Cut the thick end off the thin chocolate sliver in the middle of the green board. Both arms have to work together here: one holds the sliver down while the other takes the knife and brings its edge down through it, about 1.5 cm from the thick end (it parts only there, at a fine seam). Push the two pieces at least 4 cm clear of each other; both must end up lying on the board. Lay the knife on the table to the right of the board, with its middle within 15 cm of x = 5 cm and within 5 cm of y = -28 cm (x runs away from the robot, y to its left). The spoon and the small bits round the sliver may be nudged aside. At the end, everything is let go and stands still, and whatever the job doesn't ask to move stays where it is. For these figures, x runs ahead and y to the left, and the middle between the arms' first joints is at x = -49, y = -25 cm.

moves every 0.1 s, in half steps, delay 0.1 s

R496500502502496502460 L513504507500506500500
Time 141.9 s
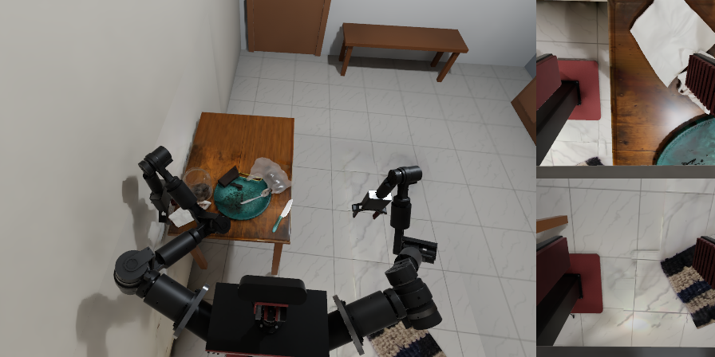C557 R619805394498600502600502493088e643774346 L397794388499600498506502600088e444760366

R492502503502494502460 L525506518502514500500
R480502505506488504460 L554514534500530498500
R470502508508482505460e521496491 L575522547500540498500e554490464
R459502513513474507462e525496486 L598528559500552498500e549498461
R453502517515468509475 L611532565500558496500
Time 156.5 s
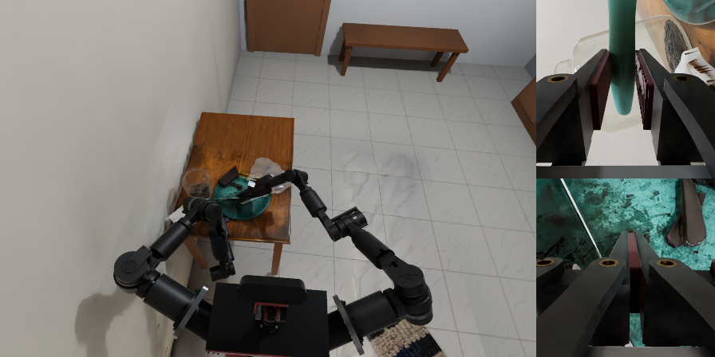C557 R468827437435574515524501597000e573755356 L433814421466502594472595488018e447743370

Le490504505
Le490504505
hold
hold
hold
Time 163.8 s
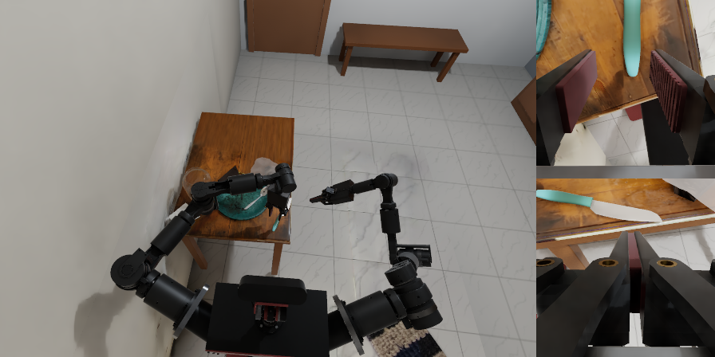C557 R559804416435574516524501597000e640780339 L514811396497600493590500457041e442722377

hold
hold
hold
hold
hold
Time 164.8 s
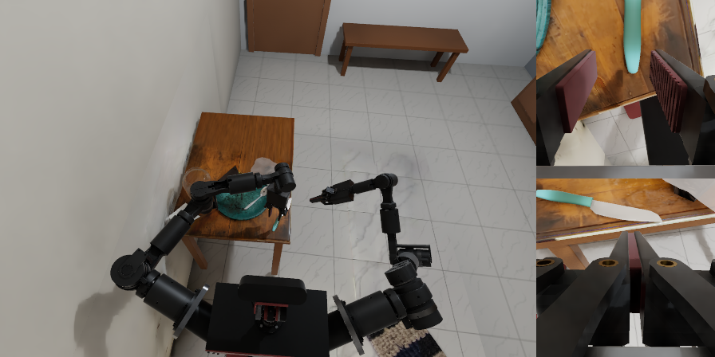C557 R559804416435574516524501597000e640780339 L513811395497600492590499457041e442721377

hold
hold
hold
hold
hold
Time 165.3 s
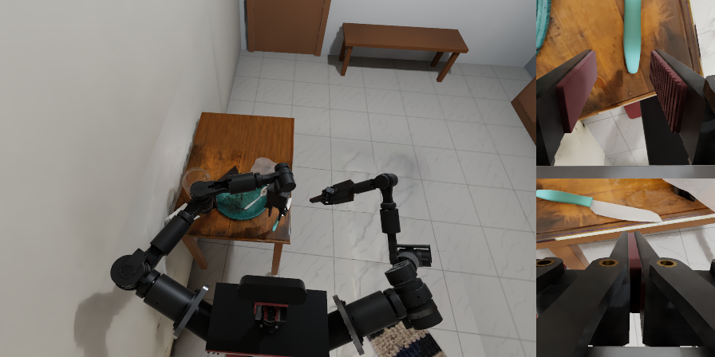C557 R559804416435574516524501597000e640780339 L513811395497600492590499457041e442721377

done
